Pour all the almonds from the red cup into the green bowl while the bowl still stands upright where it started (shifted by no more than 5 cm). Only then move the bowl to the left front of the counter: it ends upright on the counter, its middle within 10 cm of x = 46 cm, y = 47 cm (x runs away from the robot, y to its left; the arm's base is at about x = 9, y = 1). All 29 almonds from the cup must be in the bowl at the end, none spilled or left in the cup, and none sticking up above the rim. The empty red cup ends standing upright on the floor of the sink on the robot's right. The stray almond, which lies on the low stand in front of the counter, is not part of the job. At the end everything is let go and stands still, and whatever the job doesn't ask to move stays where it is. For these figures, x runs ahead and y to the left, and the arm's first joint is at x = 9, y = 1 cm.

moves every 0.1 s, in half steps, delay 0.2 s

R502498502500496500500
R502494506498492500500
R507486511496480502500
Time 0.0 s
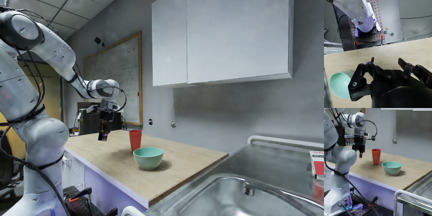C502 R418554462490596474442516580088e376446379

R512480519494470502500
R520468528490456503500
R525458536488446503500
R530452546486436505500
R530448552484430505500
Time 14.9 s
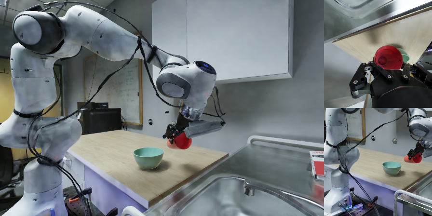C502 R521543418485581557409511461079e418449375

R634528415456492475490
R634534417454492476490
R632540421450490474490
R630542424448490474490
R625546430444490472490
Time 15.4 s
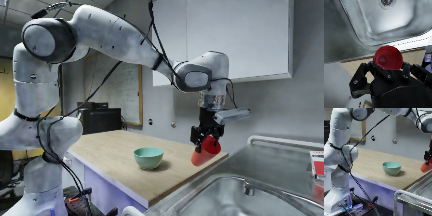C502 R544548397499598522413510452079e429456368

R619550432441490471490
R608552441441490471490
R596554446443490470490
R579548458450492474490
R564542467458492477490
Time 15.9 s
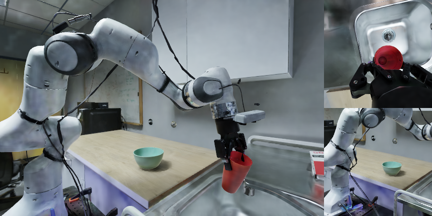C502 R565558381517597482418504443079e441463368

R558548469473496484490
R558556467483498489490
R556580468493500492490
R556604470
R547608480
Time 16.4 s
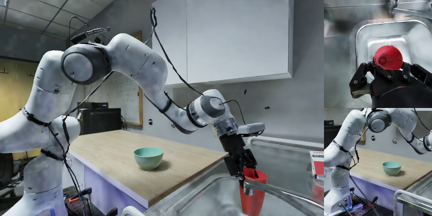C502 R574570374528587460420499440079e449470370

R537602491
R530578500
R526554504
R522528504
R520514502
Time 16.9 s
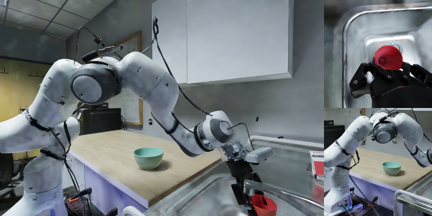C502 R578591370528587460420499440079e457481367

R518500501
R518492499
R516490499
R516488499
R514490501
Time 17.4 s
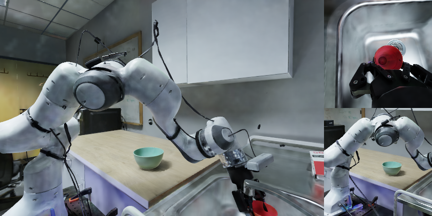C502 R579595370529587461420499440079e459485366

R514490501
R512492501
R508494499
R504496500
hold
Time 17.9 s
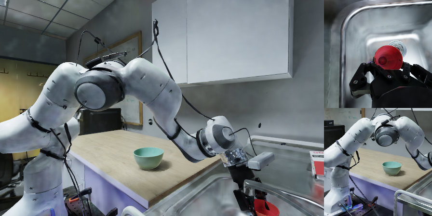C502 R581594370530587460420500440079e460485367

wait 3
R498504500
R498508500
R498510500
R498510500
R500508502500500500514
R500506502498500500509
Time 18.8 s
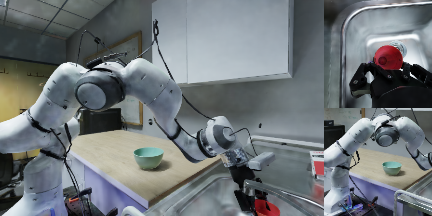C502 R581594370530587461420500440079e460485367

R500504500498498500509
R502502500
R498492502
R494484506
R487460517
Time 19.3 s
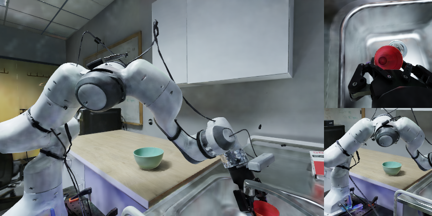C502 R581595371530587461420500440088e460485367

R476436528
R457400543500500502500
R434376553500502506500
R405364566503502516500
R385362573504500524500
R370374580505498532500
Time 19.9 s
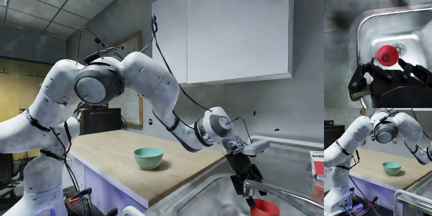C502 R581582379532587463420503439088e456479369

R362386585505496536500
R355404590507494538495
R353418594509494539495
R349432596509494539485
R349440598509492539489
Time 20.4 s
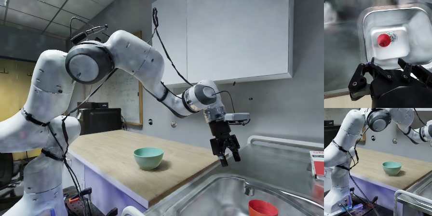C502 R565559397519593469420496440085e446466373

R345450600509492537480
R346456602509492537489
R344466603509492535481
R344472603507492534490
R342482603506494530488
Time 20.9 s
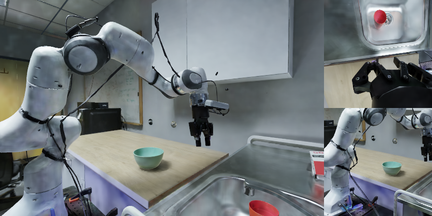C502 R540546422499598478423486438060e439459377

R340488603504496528500
R343498599502498524500e469480509
R347506592500498522500e473482510
R363514575497498518500
R378518560497498514500
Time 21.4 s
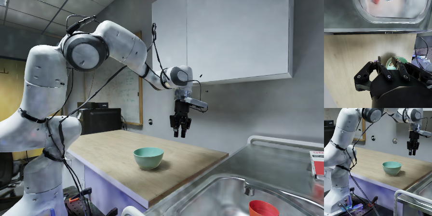C502 R519542442488598484426481435048e435456380

R405518536497500510500
R425516520495500508500
R448514504496500506500
R461512495496500506500
R467510493498500506500
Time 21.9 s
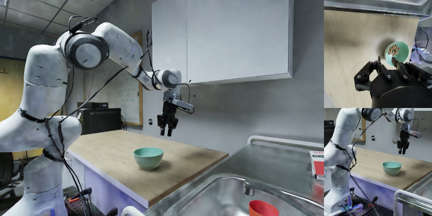C502 R505544455484597484428478435048e433455381

R469510492498500506500
R469510492498500506500
R469510494
R473508494
R484504495
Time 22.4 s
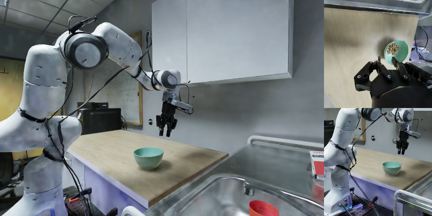C502 R503544455482597485428477435048e433455382

R492502497
hold
hold
hold
hold
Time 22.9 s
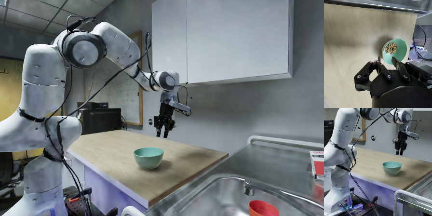C502 R500545454481597483428475436048e431454382

hold
hold
hold
hold
R500506500
R500514500
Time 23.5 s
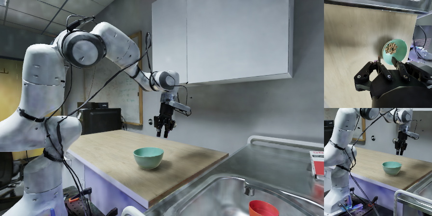C502 R500545454481597483428475435048e431454382

R496538496
R491560493
R487584487500500500495
R485598483498500500495
R487592483498500498494
